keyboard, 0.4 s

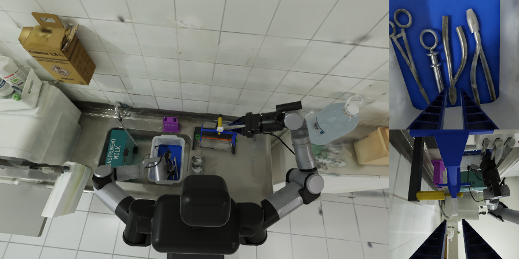R 182 874 354, -79 61 9, -11 0 -99, 25. L -167 1285 207, 3 99 15, 98 0 -18, 23. Camera 1326, 1 93 37, 100 -1 0

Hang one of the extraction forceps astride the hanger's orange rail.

L> f4 w1 x1
